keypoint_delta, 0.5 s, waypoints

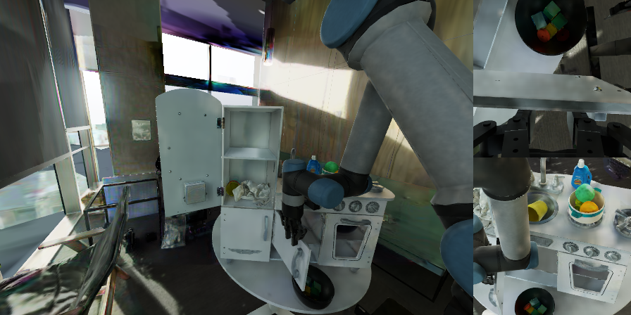R 221 427 519, 9 100 3, 30 0 -96, 30. Camera 765, 1 22 97, 100 -3 0

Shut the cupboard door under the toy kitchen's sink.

R589502535476498504527497541
